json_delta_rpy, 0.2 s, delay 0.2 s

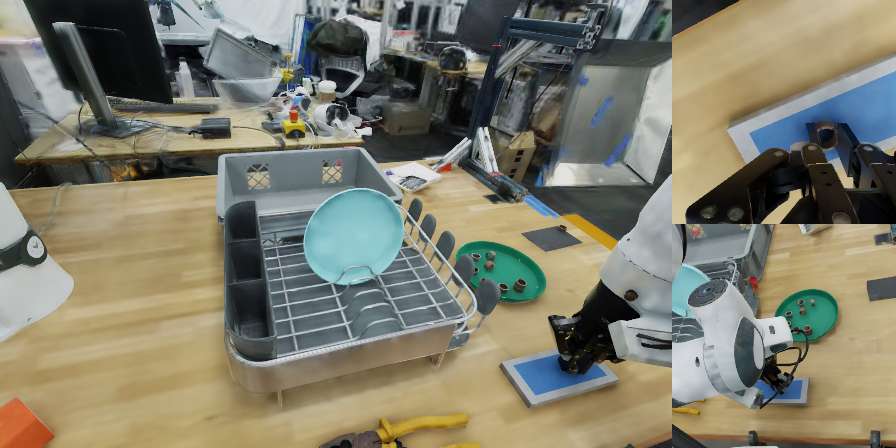R 321 96 31, 1 0 -100, 38 93 0, 19. Camera 125 539 480, 79 -20 -58, -21 -98 5

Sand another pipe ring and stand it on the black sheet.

{"arm": {"position": {"x": 0.4, "y": -7.7, "z": -1.0}, "grip": 0.00}}
